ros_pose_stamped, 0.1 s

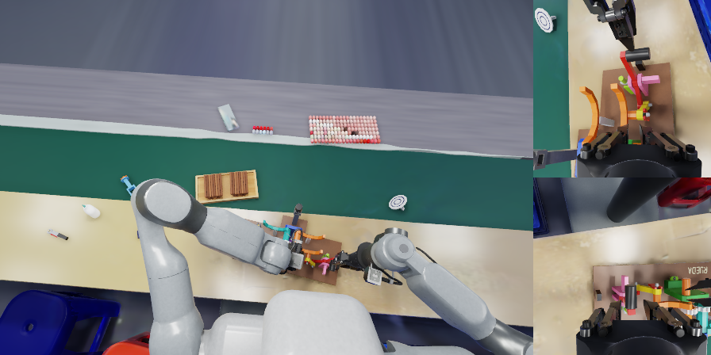R 279 -205 194, 5 26 -97, 17 95 26, 33. L 305 -85 157, 22 -41 -89, -94 15 -30, 18. Camera 69 37 1256, 44 2 -90, 8 -100 1
right_pose: {position: {x: 0.2791, y: -0.2052, z: 0.1942}, orientation: {x: 0.085, y: 0.988, z: 0.131, w: 0.012}}
right_gripper: {position: 0.0332}
left_pose: {position: {x: 0.3052, y: -0.0853, z: 0.1571}, orientation: {x: 0.610, y: -0.755, z: 0.235, w: 0.047}}
left_gripper: {position: 0.0179}

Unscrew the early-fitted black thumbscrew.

right_pose: {position: {x: 0.2791, y: -0.2053, z: 0.1941}, orientation: {x: 0.085, y: 0.988, z: 0.132, w: 0.012}}
right_gripper: {position: 0.0336}
left_pose: {position: {x: 0.3036, y: -0.0862, z: 0.1592}, orientation: {x: 0.607, y: -0.756, z: 0.239, w: 0.046}}
left_gripper: {position: 0.0189}
